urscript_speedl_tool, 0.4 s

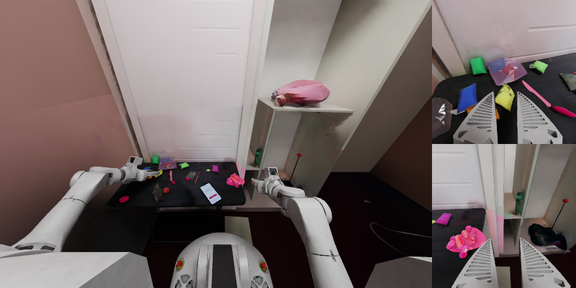R 252 555 530, 1 58 82, 100 0 -2, 59. L -414 584 631, 21 62 76, 96 0 -27, 49. Base. Camera 633, 0 50 87, 100 0 0

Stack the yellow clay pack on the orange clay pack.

speedl(in_tool([0.000, 0.000, 0.000, 0.00, 0.00, 0.00]), a=5) # right
rq_move(128) # right
speedl(in_tool([-0.001, 0.004, 0.023, -0.01, 0.01, 0.00]), a=5) # left
rq_move(180) # left
set_base([0.000, 0.000, 0.000])
